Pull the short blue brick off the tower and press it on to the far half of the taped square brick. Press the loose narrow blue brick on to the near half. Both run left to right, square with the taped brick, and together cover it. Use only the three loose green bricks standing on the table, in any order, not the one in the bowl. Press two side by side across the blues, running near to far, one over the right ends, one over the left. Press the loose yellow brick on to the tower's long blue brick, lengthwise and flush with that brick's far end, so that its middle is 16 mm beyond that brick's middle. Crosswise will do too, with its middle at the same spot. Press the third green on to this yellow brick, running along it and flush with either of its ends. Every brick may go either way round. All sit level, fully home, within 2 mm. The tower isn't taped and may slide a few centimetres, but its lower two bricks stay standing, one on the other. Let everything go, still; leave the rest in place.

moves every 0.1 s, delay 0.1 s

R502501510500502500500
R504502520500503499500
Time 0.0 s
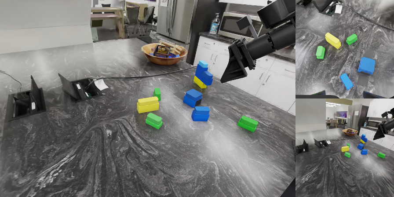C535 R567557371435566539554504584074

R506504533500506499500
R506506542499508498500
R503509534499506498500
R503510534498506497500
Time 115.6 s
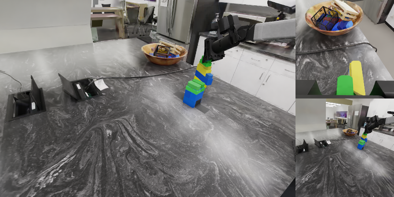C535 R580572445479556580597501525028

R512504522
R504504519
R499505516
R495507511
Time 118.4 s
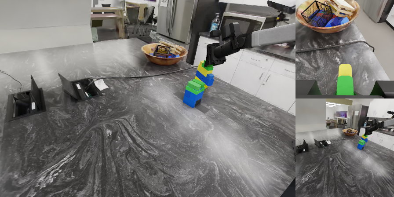C535 R585580450477556579596501527028

R513566470477499489490
R513565470477500489490
R513565470477500489490
R513565470477499489490
R512565470477499489490
R513565470477500489490
R513565470477500489490
R513565470477500489490
R513565470477499489490
R512565470477499489490
R513565470477500489490
R513565470477500489490
R513565470477500489490
R500500500500500500490
hold
R500503499
R500503499
R500503499499500500540
R500503499499500499540
R500503499499500500540
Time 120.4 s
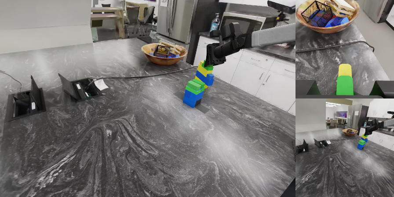C535 R585580450477556580596501527051

R500503499499500500524
R501495497
R501487495
R502474491
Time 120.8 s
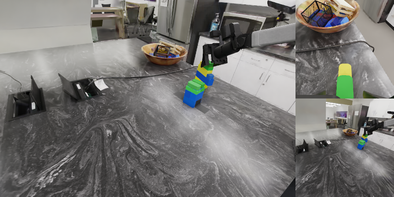C535 R585581450477557579596501527073

R503459489
R503449485
R504446480503500501500
R505461474
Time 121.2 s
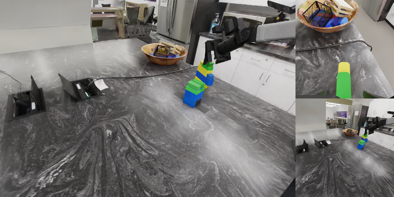C535 R587571446477557579596501527073

R506478473
R506492475
R504503476497500498500
R503508480496501499500
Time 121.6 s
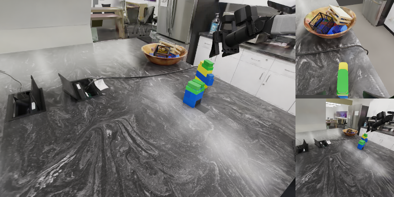C535 R589564440477555580596501527073

R502506484
R502503486
R501500487
R500499488
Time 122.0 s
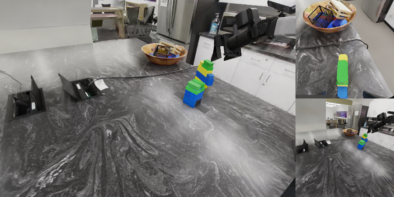C535 R591567436478558579596501527073

R499499489
R499498492
R498497495
R497495498
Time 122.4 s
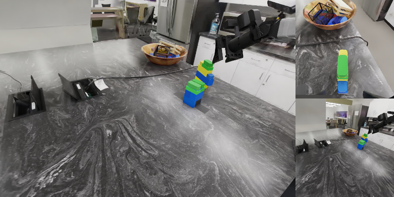C535 R591567433478558578596501527073

R497495498
R497495498
R497495499
R499497500
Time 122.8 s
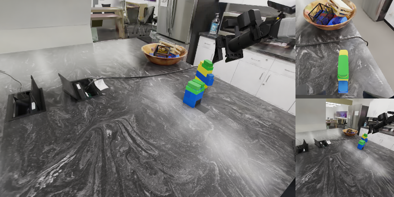C535 R591566432478558579596501527073

hold
hold
hold
hold
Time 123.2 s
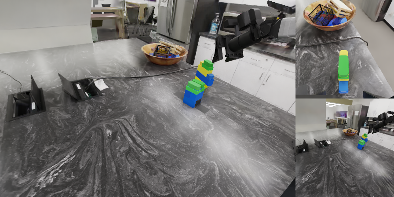C535 R591566432478557579597501526073

hold
hold
hold
hold
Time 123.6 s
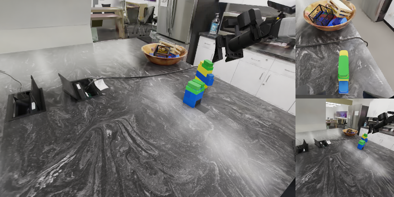C535 R591566433478557579597501526073

hold
hold
hold
hold
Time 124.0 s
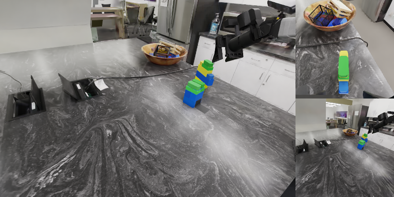C535 R591566433478557579597501526073

hold
hold
hold
hold
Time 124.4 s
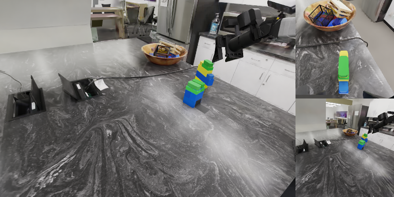C535 R591566433478557579597501526073

done
